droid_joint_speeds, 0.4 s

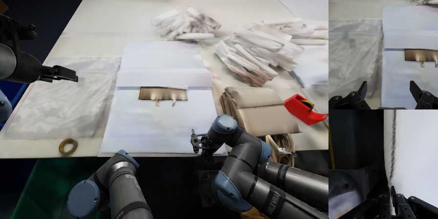R joints -41 -49 -156 -73 99 -41, 160 -236 46, -21 0 -98, 98 -2 -21, 8. L joints -45 -53 -110 -86 69 42, 375 331 423, 49 -2 -87, -2 -100 1, 87. Camera 74 -7 751, 47 -2 -88, -3 -100 1

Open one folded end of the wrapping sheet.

[-0.01, -0.05, -0.03, 0.06, 0.01, -0.01, 0.66, 0.00, 0.00, 0.00, 0.00, 0.00, 0.00, 0.01]
